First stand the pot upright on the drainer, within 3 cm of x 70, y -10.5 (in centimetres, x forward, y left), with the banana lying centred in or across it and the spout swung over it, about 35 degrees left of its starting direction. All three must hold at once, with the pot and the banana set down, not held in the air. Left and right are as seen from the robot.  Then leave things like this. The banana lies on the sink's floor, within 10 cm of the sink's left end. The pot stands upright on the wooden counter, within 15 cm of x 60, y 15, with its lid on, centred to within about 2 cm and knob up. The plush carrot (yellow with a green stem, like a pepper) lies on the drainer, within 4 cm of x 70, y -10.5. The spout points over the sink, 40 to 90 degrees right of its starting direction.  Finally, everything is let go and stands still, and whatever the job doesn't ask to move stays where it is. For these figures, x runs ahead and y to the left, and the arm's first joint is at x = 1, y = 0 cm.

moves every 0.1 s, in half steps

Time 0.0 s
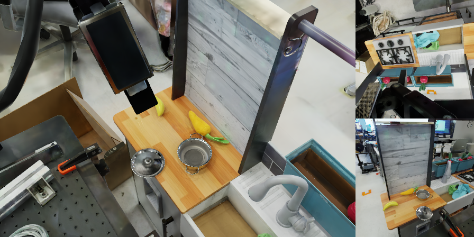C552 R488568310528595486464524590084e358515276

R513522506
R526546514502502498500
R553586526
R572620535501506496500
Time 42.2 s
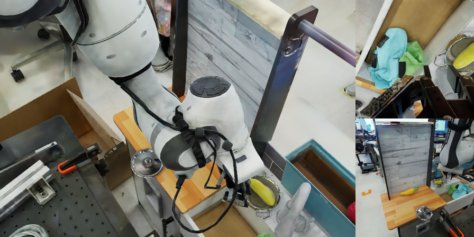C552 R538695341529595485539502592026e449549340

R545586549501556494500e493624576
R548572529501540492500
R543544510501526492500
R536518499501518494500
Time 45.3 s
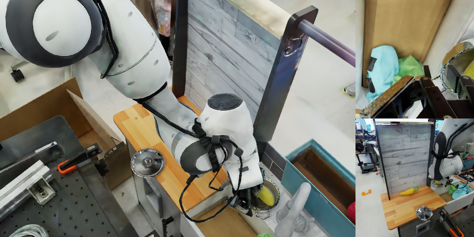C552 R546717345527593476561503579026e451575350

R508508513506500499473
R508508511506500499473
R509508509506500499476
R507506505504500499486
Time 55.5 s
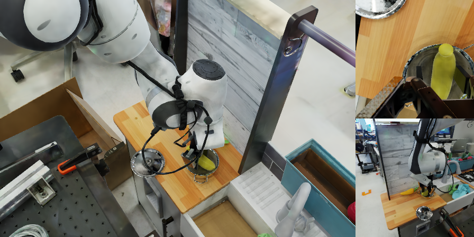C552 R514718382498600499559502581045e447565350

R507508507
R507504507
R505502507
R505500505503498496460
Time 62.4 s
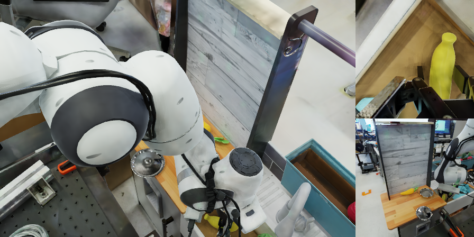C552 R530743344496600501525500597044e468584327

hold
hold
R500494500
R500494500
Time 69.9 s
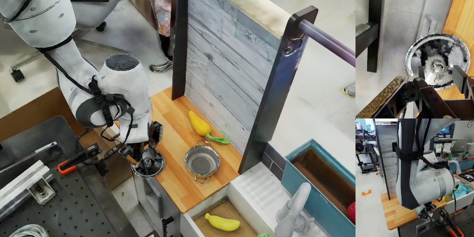C552 R477718383508599492568500574039e424556361

R501520506502502502460
R503518505502502500462
R504514503502500500472
R502508502500500500481
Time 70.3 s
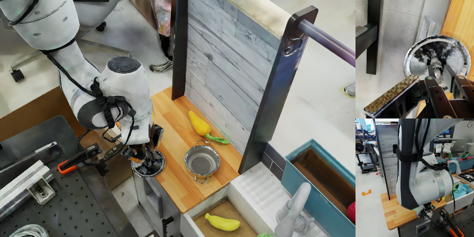C552 R478719383508599493568500573016e426558361

R500508500500500500484
R498508500500500500484
R498508500500500500484
R498508500
R498508500
R498508500
R498508500
R498480500
R498454500
R505432497
R511412496
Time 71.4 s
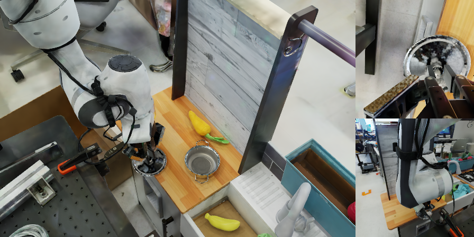C552 R479717384509599494568498573016e426556360

R545404484
R571406472
R612422466495500505490
R644440467495498505490
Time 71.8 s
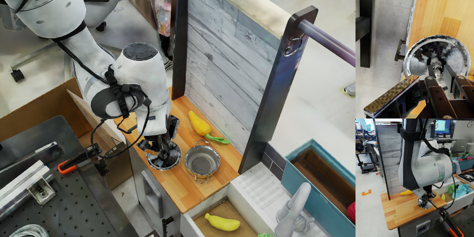C552 R489709383510599494568497573016e427552358

R653464478497498506490
R651484490497498506490
R614510496495498503490
R578528503493498503490
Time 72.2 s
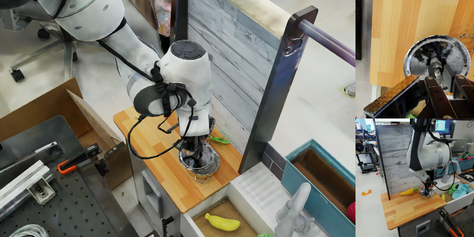C552 R513706380508600496569498572016e438555353

R538526506494496501490
R513516506494496501490
R503502505494496501490
R500490502494498501490
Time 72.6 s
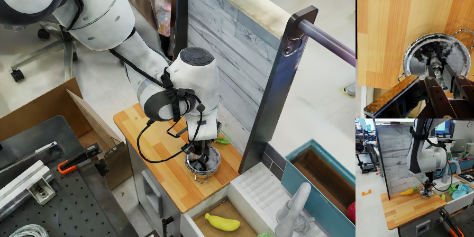C552 R516710381508600495569498573016e440561354

R500484502
R498484500
R498484498
R497486495
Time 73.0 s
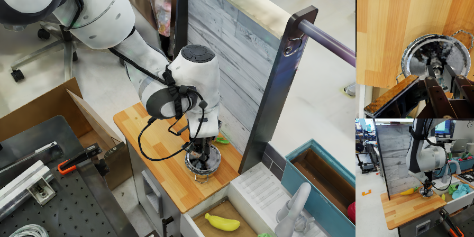C552 R517710382508599493567499574016e440561354

R497488495
R497490495
R497492495
R497494495
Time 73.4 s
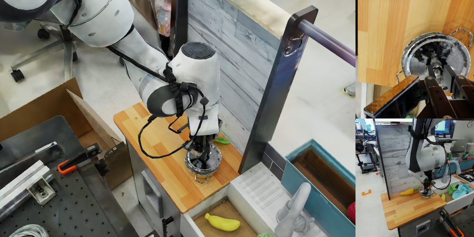C552 R517709381508599492568500573016e439560355

R495496495
R495498495
R495500495
R496500497
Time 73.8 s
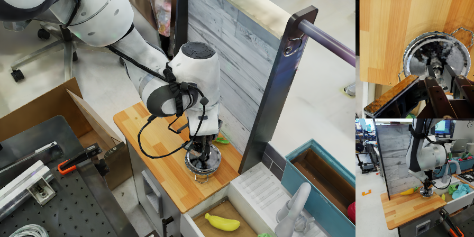C552 R517708381508599492568500573016e439560354

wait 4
R501510504
R503520505
R503526507
R505530505
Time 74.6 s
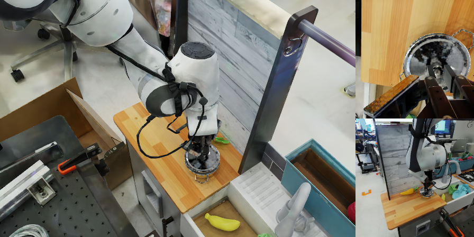C552 R516709381507599492568501573016e439560354

R510532503
R514534504
R515530506
R517526509
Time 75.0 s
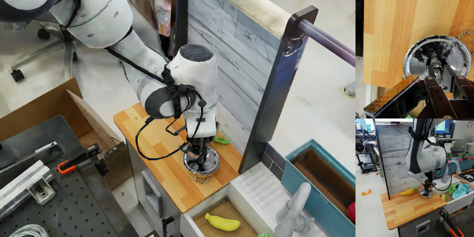C552 R515710380507599491568502573016e439561355

R519522511
R521522511
R519520509502500498524
R513516506502500498524
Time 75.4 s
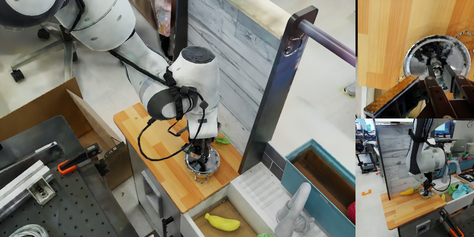C552 R516712381507599492568501573016e440562355

R508510503502500498524
R502506502502500500522
R498504500500500500513
hold
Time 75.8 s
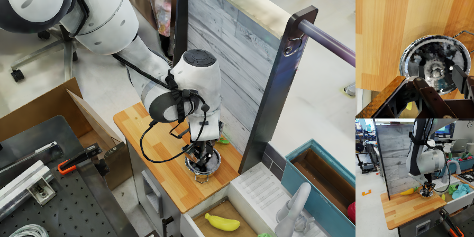C552 R517714381508599493568500573040e441564355

R498494502
R498494500
R496494499
R496494499
R496494499
R496494499
R496494499
R494470499
R494444501
R492424503500502498500
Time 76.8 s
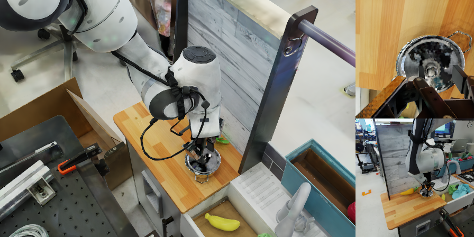C552 R518711383509599493568499574040e440563355

R484410502502504498500
R471424522501512490507
R461440543503520480507
R455468572513530466516
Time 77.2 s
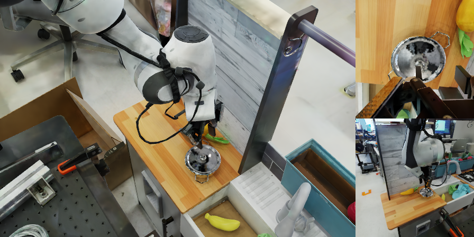C552 R517700389515599496571492570048e434556356

R452494594523538453511
R460518595537540453512
R475536587547540456500
R498548558539532467500
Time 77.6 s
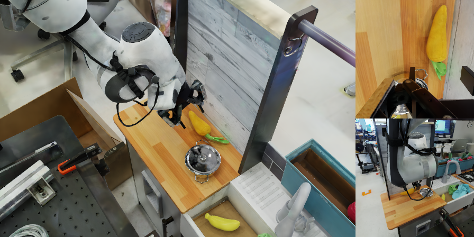C552 R510699405535593508577466554062e423559363

R517554533529524478500
R528540514518516488500
R529526510511510496500
R525514510508506499500
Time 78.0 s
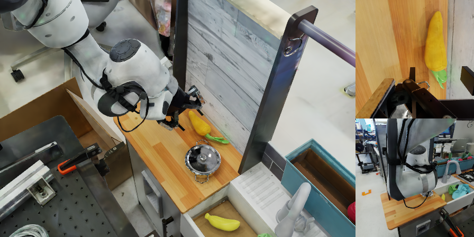C552 R510705408544589514578454543062e424566364

R517508511506504499500
R511508510
R505508507
R503510505
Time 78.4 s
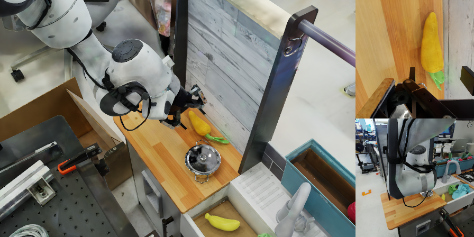C552 R512705409545588515578453541062e426566364

R504508503
R504506501
R504502501
hold
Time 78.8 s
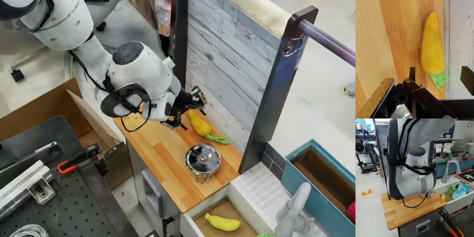C552 R512706409545588515579453540062e426568364

hold
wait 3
R506516503498502502500
R513534506498504502500
R519548509
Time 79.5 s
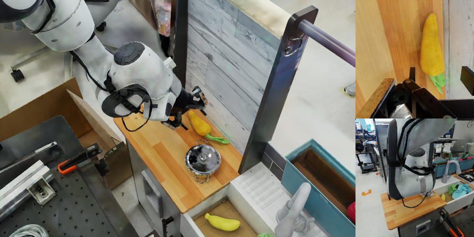C552 R513708410545588515579453539062e427570364

R525556508
R525552508
R525544508
R521534507
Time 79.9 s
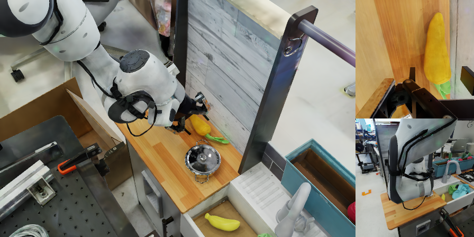C552 R515714410545588515579453540062e427577365

R517526507
R513516506
R510510503
R506506503
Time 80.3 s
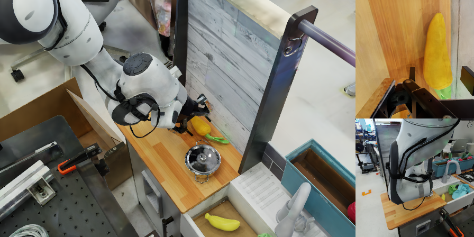C552 R517717411546588515579452540062e428580365

R504504501
R502504498500502502460
R502504498500502502460
R502504498500502502460
